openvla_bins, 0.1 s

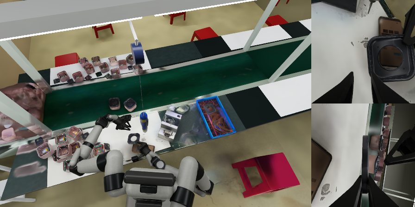R -131 283 1236, -65 -44 62, -20 -69 -70, 8. L -194 182 1268, 67 55 50, -11 74 -66, 23. Camera 1304, 2 -51 -86

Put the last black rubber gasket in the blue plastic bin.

132 131 127 126 126 127 0 127 127 127 127 127 126 71
